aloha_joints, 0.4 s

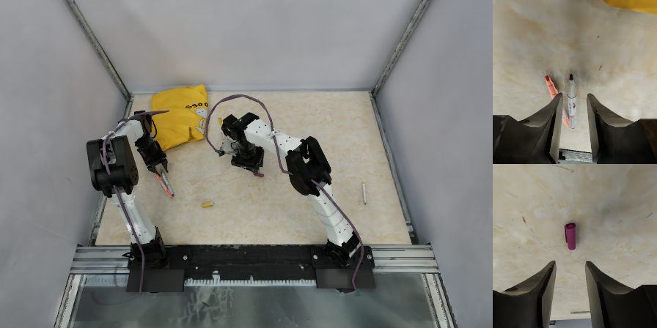R joints 43 133 115 -73 1 -30, 318 -34 54, -3 -2 -100, 95 -30 -2, 33. L joints 9 115 80 -54 0 -21, 332 345 24, -1 0 -100, 50 -87 0, 24. Camera -164 -20 961, 48 3 -87, 0 -100 -3
[0.164, 2.016, 1.392, -0.950, 0.001, -0.368, 0.28, 0.758, 2.327, 2.009, -1.280, 0.023, -0.520, 0.37]

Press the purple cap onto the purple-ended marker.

[0.131, 1.900, 1.193, -0.872, -0.003, -0.392, 0.27, 0.766, 2.348, 1.958, -1.205, 0.023, -0.529, 0.37]
